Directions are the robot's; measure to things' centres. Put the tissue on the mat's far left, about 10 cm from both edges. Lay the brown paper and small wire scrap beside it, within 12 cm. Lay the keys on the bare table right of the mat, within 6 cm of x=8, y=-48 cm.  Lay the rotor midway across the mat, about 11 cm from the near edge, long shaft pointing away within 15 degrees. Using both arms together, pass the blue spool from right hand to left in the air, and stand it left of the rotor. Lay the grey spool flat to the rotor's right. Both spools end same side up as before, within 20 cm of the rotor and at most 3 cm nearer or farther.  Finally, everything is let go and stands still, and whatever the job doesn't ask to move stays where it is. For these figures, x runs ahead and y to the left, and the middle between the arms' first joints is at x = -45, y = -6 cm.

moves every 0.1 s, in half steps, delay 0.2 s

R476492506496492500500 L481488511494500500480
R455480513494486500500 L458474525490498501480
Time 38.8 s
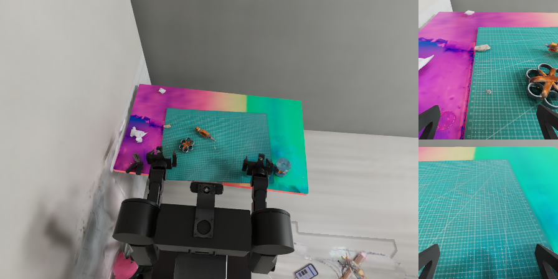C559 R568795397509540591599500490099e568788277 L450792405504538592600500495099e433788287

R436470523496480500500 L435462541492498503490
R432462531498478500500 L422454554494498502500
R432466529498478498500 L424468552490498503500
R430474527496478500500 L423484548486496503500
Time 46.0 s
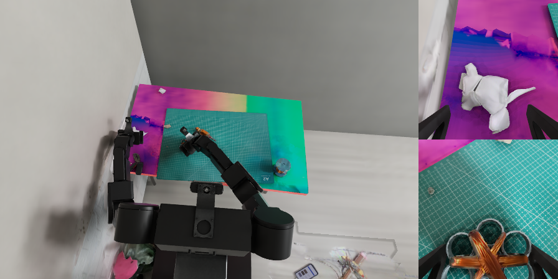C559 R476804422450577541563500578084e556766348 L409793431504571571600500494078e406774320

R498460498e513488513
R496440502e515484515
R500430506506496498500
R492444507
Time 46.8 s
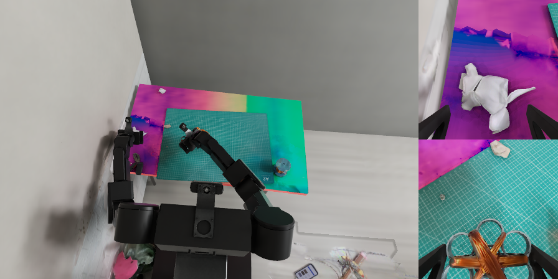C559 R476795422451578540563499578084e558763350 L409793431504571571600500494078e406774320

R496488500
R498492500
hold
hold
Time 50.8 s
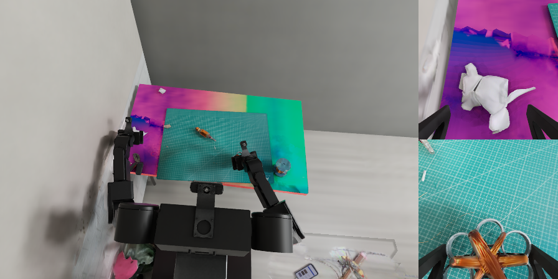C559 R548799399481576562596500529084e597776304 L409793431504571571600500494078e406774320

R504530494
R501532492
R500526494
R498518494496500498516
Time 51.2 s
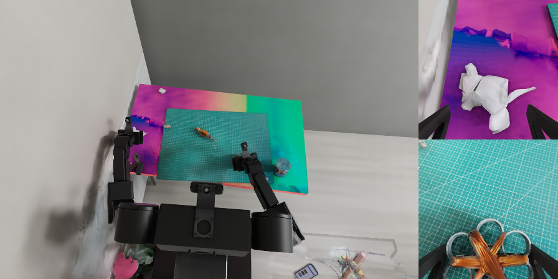C559 R548801399481575563596501528084e596776303 L409793431504571571600500494078e406774320

R496514494496500498516
R496514494496500498511
R496512496
R496512496
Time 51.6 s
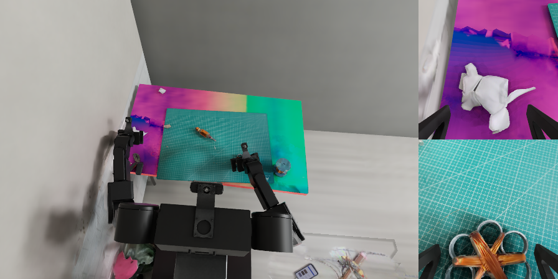C559 R549802399482576563596501527098e596776302 L409793431504571571600500494078e406774320

R498510496
R498508496
R498506496
R496504496
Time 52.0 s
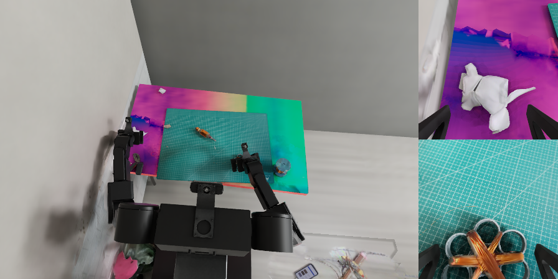C559 R549803399483576562596500527099e596776302 L409793431504571571600500494078e406774320

R496502498
R496502500
R496500500
R496500500
R496500500
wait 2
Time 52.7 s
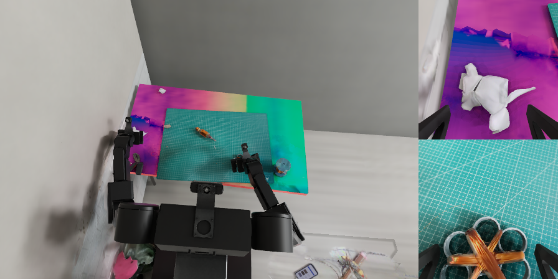C559 R549804399483577562596500527099e596776302 L409793431504571571600500494078e406774320

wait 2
R498472494500498500500
R497444490500494500500
R477430516506486502494
R463436541508480501494
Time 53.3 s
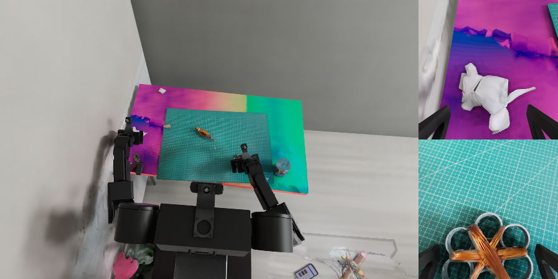C559 R548802397482579559596500529099e596776304 L409793431504571571600500494078e406774320

R460440559508478501488
R477462542504486500488
R471478538500488500488
R453482546500480500488
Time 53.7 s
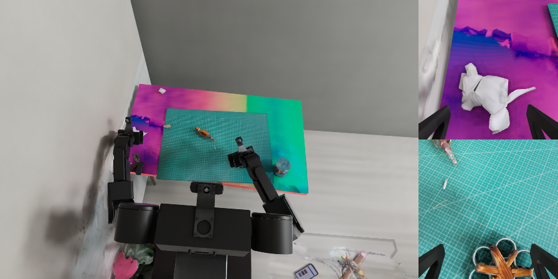C559 R541792404474576559591499541082e596773312 L409793431504571571600500494078e406774320

R442472560502478502488
R468472549502488502488
R469484544502488502490
R457490547500480500494
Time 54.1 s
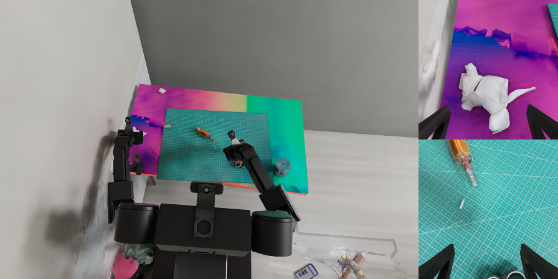C559 R532789411467577555585499552064e593771323 L409793431504571571600500494078e406774320

R446484560500478500500
R464474551502488502500
R469486546500488502500
R459496547500482500500
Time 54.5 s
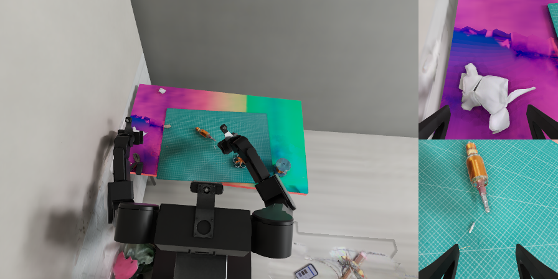C559 R523788419460577550577499563058e588767334 L409793431504571571600500494078e406774320

R454492558500482500500
R464480549502488502500
R479494540500492500500
R482508531500490500500
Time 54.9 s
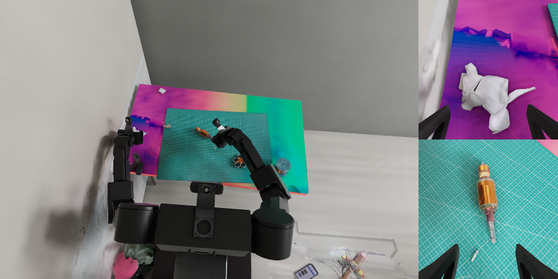C559 R514788427454577544569499573058e584762343 L409793431504571571600500494078e406774320

R480504532498490500500
R482494529500492500500
R486490527502496502500
R492494521502496500500
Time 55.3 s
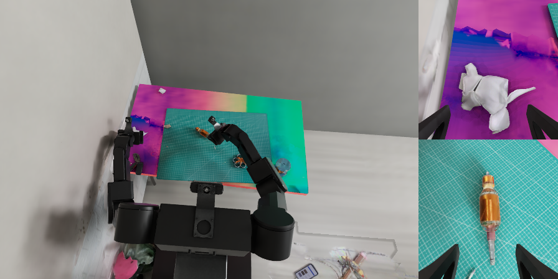C559 R510791431451577540563500578058e580759348 L409793431504571571600500494078e406774320

R493496519500496500500
R492490521502496500500
R492486523
R490488521502496500500
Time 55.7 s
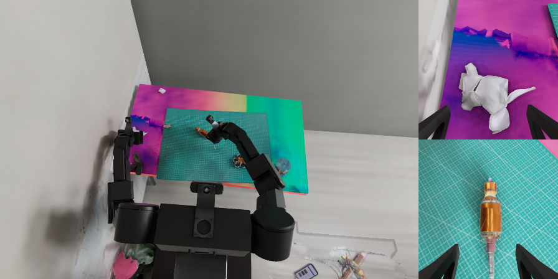C559 R507792433449577538560501580058e578756352 L409793431504571571600500494078e406774320

R495488516
R501486516
R503484512
R503484510
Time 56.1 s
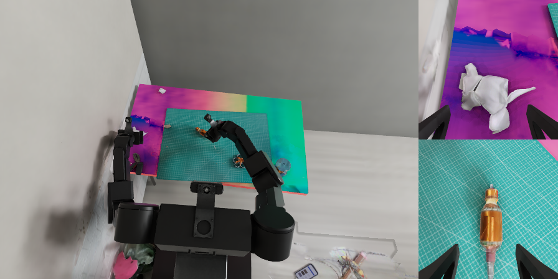C559 R506793434448577536558501581058e576755354 L409793431504571571600500494078e406774320

R501484510
R503484510
R503486510
R502490506
R502498502
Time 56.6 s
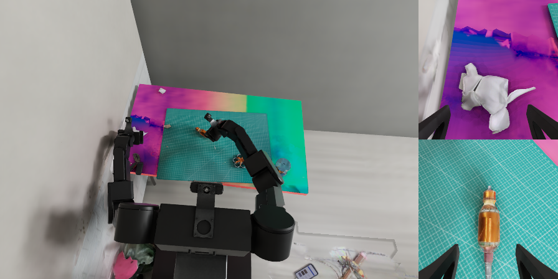C559 R506791435448577537558500581058e576754354 L409793431504571571600500494078e406774320

hold
hold
R496518504
R488538507500504500500
R483554509
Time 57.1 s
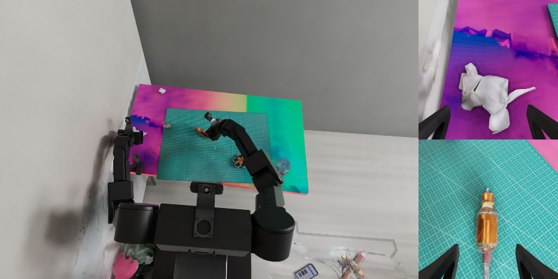C559 R506791436447576538558500581058e575754355 L409793431504571571600500494078e406774320

R472554506
R478550506
R487538509
R495526508
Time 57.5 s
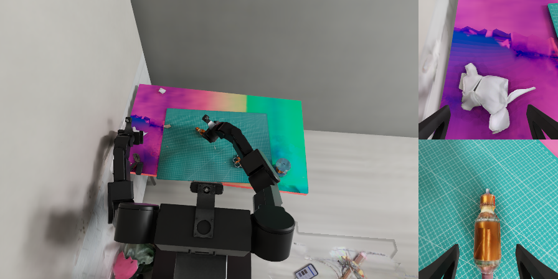C559 R502801437448576538560500580058e571754356 L409793431504571571600500494078e406774320

R494520504
R494512502500500498461
R494504500500500498461
R494498500500500500476
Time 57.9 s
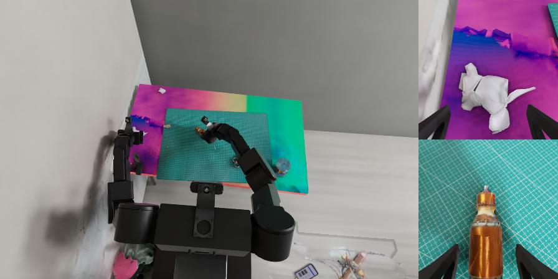C559 R501805439449577538560500580044e569753357 L409793431504571571600500494078e406774320

R494496502500498500490
R496496502500498500490
R496498502500500500490
R496492500
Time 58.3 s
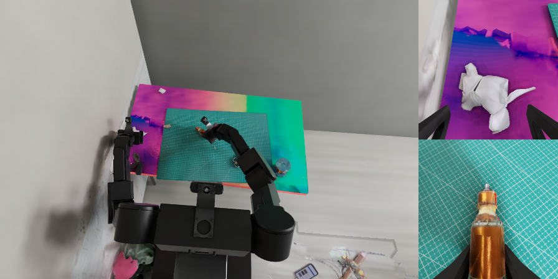C559 R501805439449577538560501580031e568753357 L409793431504571571600500494078e406774320

R496488500
R496472500
R496456500
R496438504504500504490
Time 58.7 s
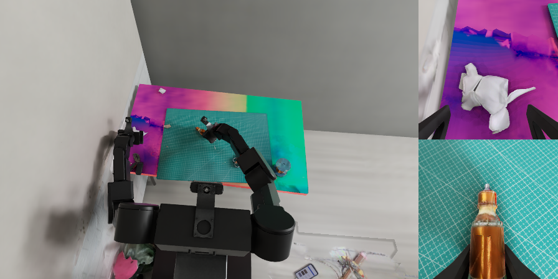C559 R501805438451579537560500580031e568753358 L409793431504571571600500494078e406774320

R499424508506500506490
R498442506505498508490
R509464509504500506490
R517482513
